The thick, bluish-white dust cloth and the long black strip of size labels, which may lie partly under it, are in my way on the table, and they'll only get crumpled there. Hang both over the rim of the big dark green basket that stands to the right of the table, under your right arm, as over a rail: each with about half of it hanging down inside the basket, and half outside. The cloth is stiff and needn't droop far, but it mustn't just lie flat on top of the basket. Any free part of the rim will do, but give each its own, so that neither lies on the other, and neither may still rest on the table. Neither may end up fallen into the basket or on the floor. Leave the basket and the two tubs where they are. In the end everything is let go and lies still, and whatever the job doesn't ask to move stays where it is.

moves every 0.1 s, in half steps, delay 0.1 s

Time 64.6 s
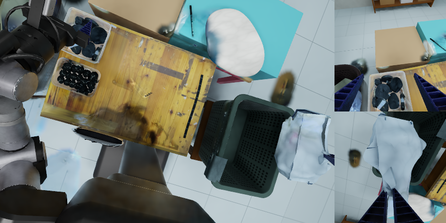C600 R665641195505600501400505500013e618556144 L456653310536558573589502454104e419641204

R554504441497514496490
R552504441497514496490
R550504442499514496490
R545506447497512496490
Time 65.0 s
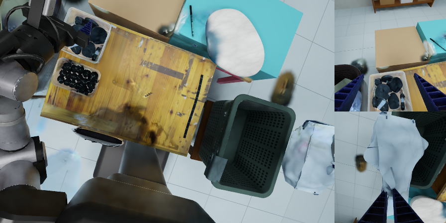C600 R677641183509600500401508510013e618556144 L456653310536558573589502454104e419641204

R539506450497510496490
R531506458500510498490
R528504462498510498490
R519504472498506498490
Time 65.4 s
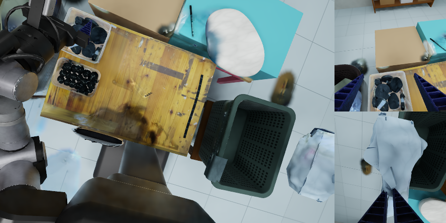C600 R683642176510599499402510516013e619557144 L456653310536558573589502454104e419641204

R514502477
R514502477498504498490
R512502479
R509504482498504500490
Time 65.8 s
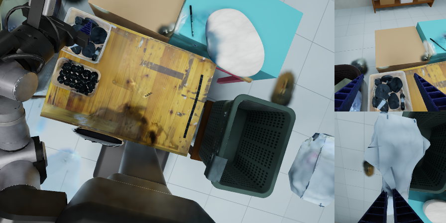C600 R686642173511599498402511517013e619558145 L456653310536558573589502454104e419641204

R509502482
R505502485
R506502487500504500490
R507502484
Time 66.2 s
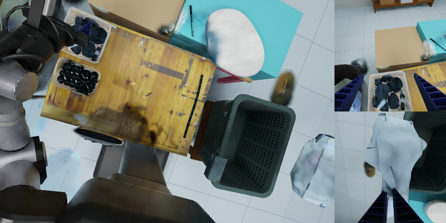C600 R687643171510599499402511519013e620559145 L456653310536558573589502454104e419641204

R508502486
R502502491
R499502494
R499500492
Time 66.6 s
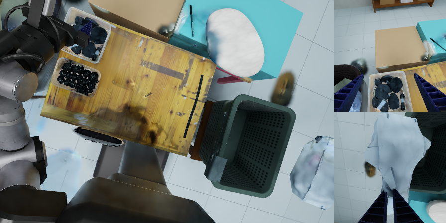C600 R688643170511599499403511519013e620560146 L456653310536558573589502454104e419641204

R499500492
R499500496
hold
hold
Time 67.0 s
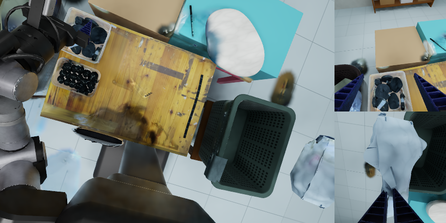C600 R688643170511599498402511519013e620560146 L456653310536558573589502454104e419641204

hold
hold
hold
hold
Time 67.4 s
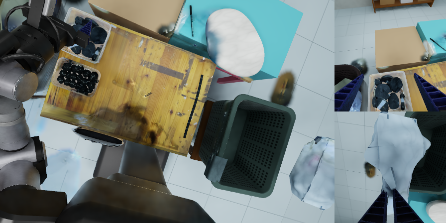C600 R688643170511599498403511520013e620560146 L456653310536558573589502454104e419641204

hold
hold
hold
hold
